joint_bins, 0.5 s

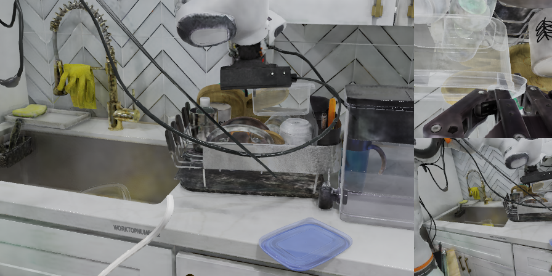R joints -4 15 1 -98 47 135 -83, 748 54 210, 47 49 -74, -77 64 -7, 14. Camera 76 -760 442, 53 79 -32, 83 -56 0

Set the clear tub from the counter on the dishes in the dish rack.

131 129 128 125 126 135 129 0
